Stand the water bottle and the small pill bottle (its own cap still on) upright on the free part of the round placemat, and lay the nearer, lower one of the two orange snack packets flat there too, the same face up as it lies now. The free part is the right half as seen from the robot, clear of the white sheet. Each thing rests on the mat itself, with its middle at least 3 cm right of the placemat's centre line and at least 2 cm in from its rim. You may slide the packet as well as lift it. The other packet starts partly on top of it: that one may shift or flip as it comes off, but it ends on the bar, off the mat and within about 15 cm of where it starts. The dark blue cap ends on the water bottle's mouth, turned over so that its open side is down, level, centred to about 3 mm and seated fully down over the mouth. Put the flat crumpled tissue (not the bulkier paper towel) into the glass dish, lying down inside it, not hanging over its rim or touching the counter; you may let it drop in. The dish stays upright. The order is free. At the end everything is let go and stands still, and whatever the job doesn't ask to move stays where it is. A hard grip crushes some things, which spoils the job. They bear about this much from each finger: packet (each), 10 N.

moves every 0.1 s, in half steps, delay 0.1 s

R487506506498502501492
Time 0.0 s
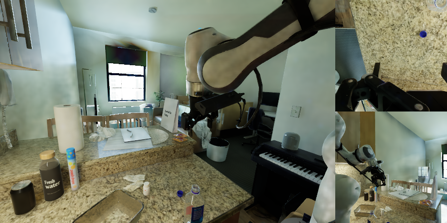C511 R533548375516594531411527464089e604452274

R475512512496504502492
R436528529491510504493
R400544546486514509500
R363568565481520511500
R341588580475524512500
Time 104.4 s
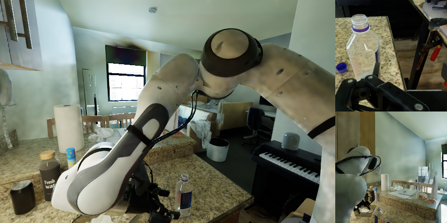C511 R510601348586540531535499406089e533491340

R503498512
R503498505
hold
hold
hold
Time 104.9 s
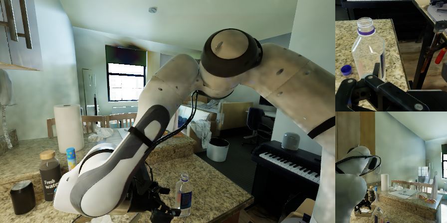C511 R510601350586538534536500407089e533491341

hold
R493500510
R488498521
R470498549
R455498574
R459508587
R468520588
R504536566
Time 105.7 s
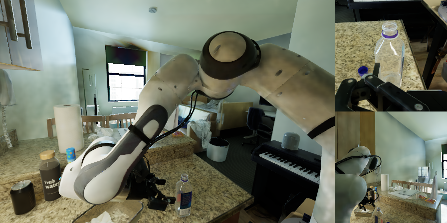C511 R505599364585539535538502407089e534492343

R532546547
R554554532
R564558528
R569558526495502504500
R571556525496502506500
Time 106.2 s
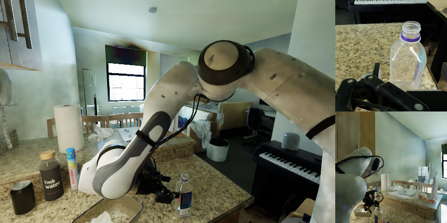C511 R514606371587536534537499407089e535494347

R562546520499502507500
R551536514500502509500
R529524506502502508460
R513514500502502510460
R503508497502502510460
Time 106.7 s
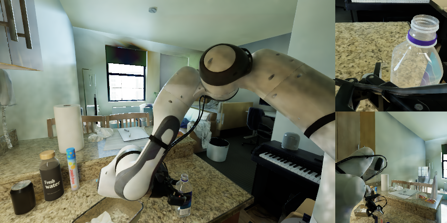C511 R523611374587536533536497407077e538494351

R500506496502500510460
R501506497502502510460
R501506497502502508460
R501506497502502508460
R501506497501502506460
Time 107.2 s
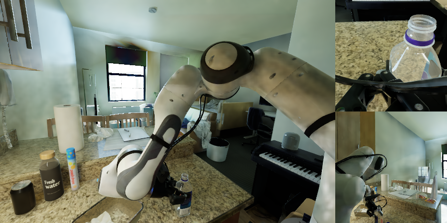C511 R523611374586538534537499407059e539493350

R501506497500502504460
R499506498
R498506496
R498506496
R498506496
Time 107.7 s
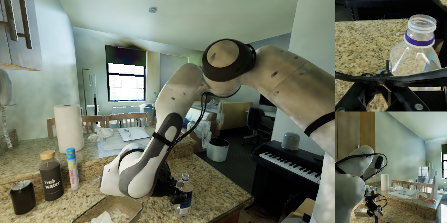C511 R523611374586539534536500407059e540491351

R498506496
R498506496
R498506496
R498506496
R498506496
R498506496
R498506496
R499506498
R499492498
R499476498
R497434503
R496392511499498498490
R488356552501488497490
R484330589501478493490
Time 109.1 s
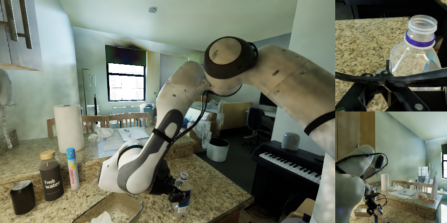C511 R520604377584542534538501407059e543487350

R474338631501468493490
R470358659502460490490
R467382672502456490490
R461400674502454490490
R454412677500454491490
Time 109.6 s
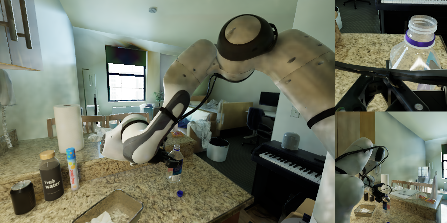C511 R512586402575542552556502417059e549478350

R450412679502454490490
R447414681502456490490
R447416681502456490490
R445420682502456490490e514494507
R445422682502456490490e512500512
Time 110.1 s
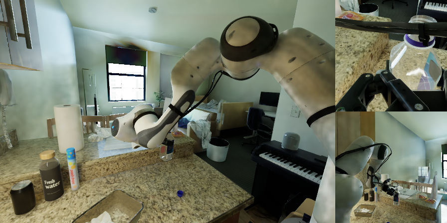C511 R502578435557543570577503436059e553477353

R443426683504454489490
R441432683504454489490
R439442684504456489490
R439450689506456489490
R439458684506458489490
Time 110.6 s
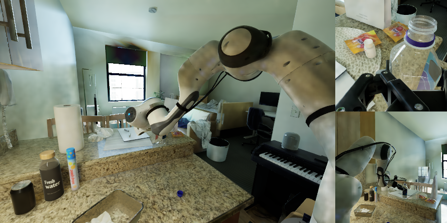C511 R491571468533543584592503462059e556481359

R440462680507460490490
R448478650507468490490
R455492622507476490490
R465512582508484490490
R470526554508490490490
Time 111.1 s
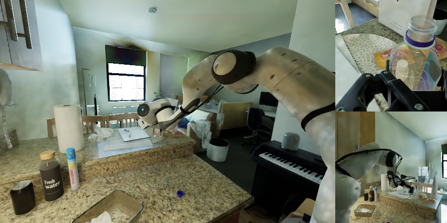C511 R485572492516543589598504480059e558492368

R476532535508494490490
R481530526508496490490
R484512523509498491490
R485496520511498491490
R489502514507498492490
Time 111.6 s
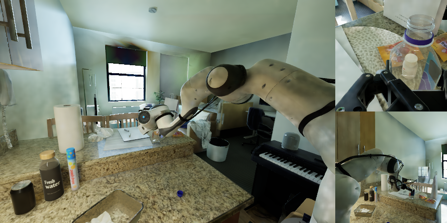C511 R483581495515542589598503482059e556500371

R489506509507498492490
R491506509506500493490
R492506506506500493490
R492506506506500493490
R491506504506500493490
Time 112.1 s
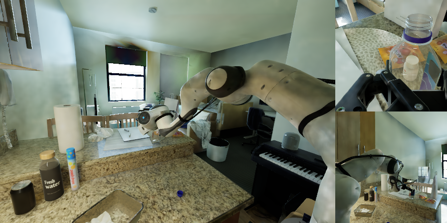C511 R483581496515541590598502483059e556501371

R491506504506500493490
R491506504506500493490
R491506504506500493490
R491506504506500493490
R491496504506500493490
R491488504504500494490
R489484509512500492490
R484480514518500492490
R485480516518500492490
R487486515516502492490
R489490514515502493490
R492496510513502494490
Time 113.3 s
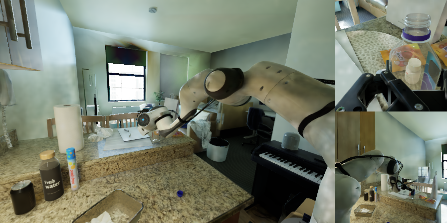C511 R482581497514538591599501484059e555503371

R493500510513504494490
R494504507511504495490
R494506507511504495490
R494506505509502496490
R494506505509502496490
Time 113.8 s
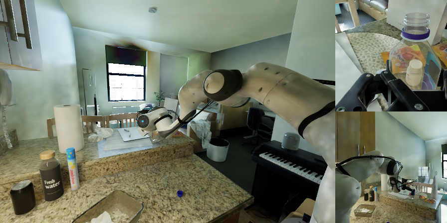C511 R482581498515536592599501484059e554504371

R494506505507502497490
R495506503506502495490
R495508503506502495490
R495508503506502495490
R495508503506502495490
R495506503506502495490
R494494501506502495490
R496480500506502495490
R496464500511502495490
R496448500515502493490
R497448503523502492490
R496448506529504491490
R500450504527504492490
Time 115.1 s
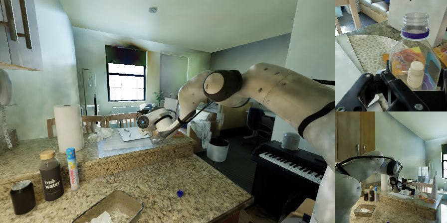C511 R481580498514532594599502485059e553504371

R500454504523504492490
R500452504518504492490
R503450505516504492490
R503450505516504492490
R503450505516504492490
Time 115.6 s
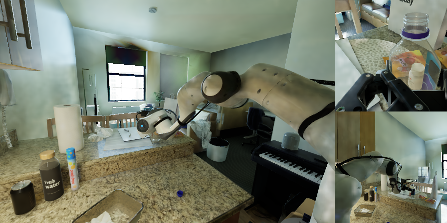C511 R481579498515528595599502484059e552505370

R500456504513504494490
R499464503507502497490
R500476500
R503488501
R504500500
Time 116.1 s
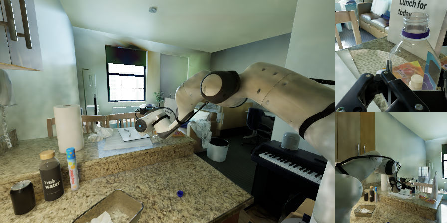C511 R480573499516522596599501483059e551504369

R505506497
R503508497
R503508497
R503506497
R502504499
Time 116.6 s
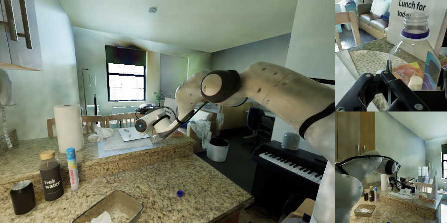C511 R481574499517522596599500483059e551504369

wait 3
R502510499
R502520499
R500520500
R498524501
R497526503
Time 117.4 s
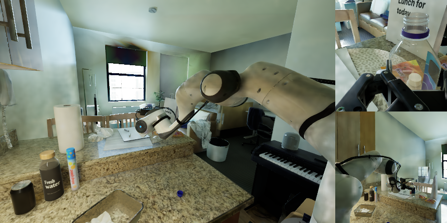C511 R481575498517523596599499483059e551504369

R497528503
R496528506
R496528506
R494526507
R494524507
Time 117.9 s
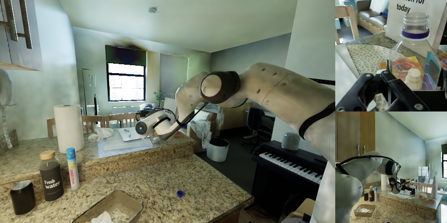C511 R482578498517524596599498483059e551505369

R493524510
R493518510
R492514510
R492510510
R492508510
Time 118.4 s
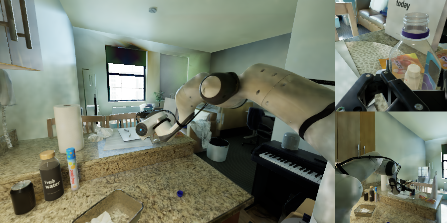C511 R482580497517524595599498483059e550506369

R492508510
R492508510
R492508510
R493508510
R494508505
R495508503
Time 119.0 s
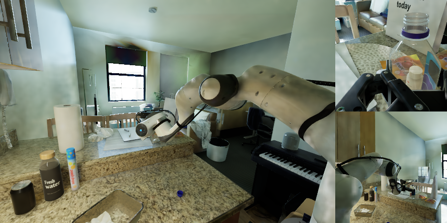C511 R482580499517523596599500483059e550507370

R496508500
R497508497
R498508496
R499508494
R499508494499500498530
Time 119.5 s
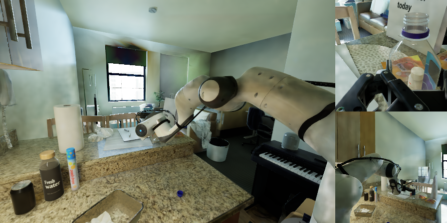C511 R481580499517522596599500483059e550509370

R499508494499500498530
R499508494499500498530
R501502497500500500523
R503488501500500500514
R503480505502500499506
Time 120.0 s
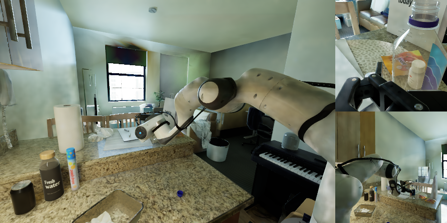C511 R481583498516523596599500483089e549510370

R503480503
R503486501
R504490498
R503492497
R503496497
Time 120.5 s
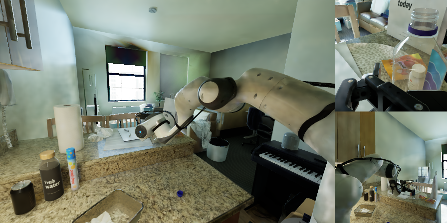C511 R481581499517522596599500483089e550510370

R503498497
R502502495
R502502495
R503502497
hold
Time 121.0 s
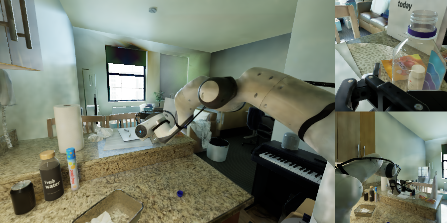C511 R481581499516522596599500483089e550509370

hold
hold
hold
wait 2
R498496486
R494490472
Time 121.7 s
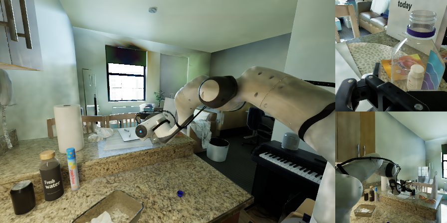C511 R481581498516522596599499483089e550507369

R487476429
R480462390
R496476348498504505468
R517494321496508506468
R551524309493510508470
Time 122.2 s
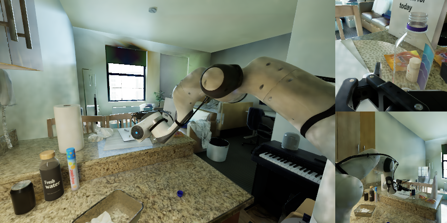C511 R477578481516522596599498484077e549497364

R572544308492512506479
R584556309490512507489
R586558313490514507500
R583560317490514507500
R576558320493514508500
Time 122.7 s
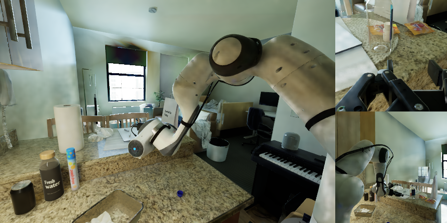C511 R491591444522529593598497478056e549482353

R570562322493512508500e487464447
R565566325493512508500e479476450
R560568329493512508500
R557572333495514509500
R555576336495514509500
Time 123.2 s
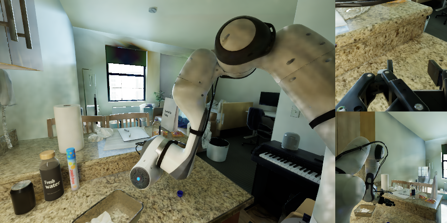C511 R505606411526534590596497473056e546478346

R551582338493514510500
R545584349493512508500
R539586359494512507500
R526570393496512506500
R512558422498512505500
